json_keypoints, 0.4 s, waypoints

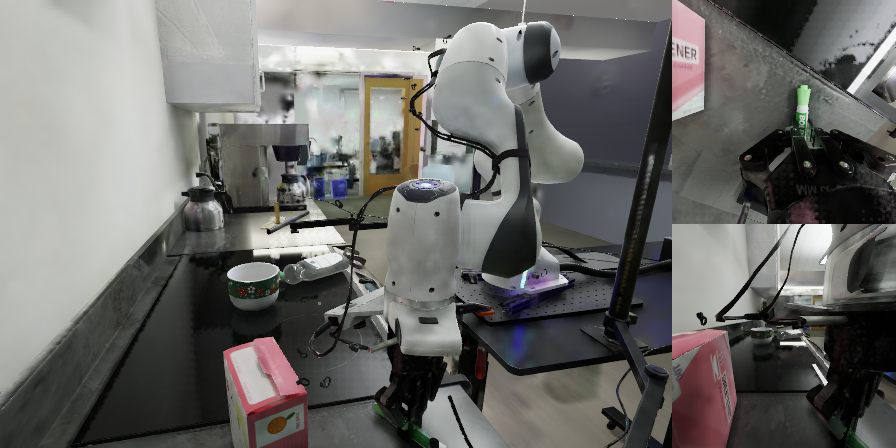R 477 420 8, 1 0 -100, -87 -50 -1, 18. Camera 669 810 418, -20 -95 -25, -98 21 0
{"arm": {"points": [476.4, 420.5, 127.7, 493.7, 429.8, 7.9, 461.2, 411.1, 7.6]}}

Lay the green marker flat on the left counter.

{"arm": {"points": [476.6, 421.0, 147.7, 506.1, 437.0, 27.9, 448.8, 403.9, 27.6]}}
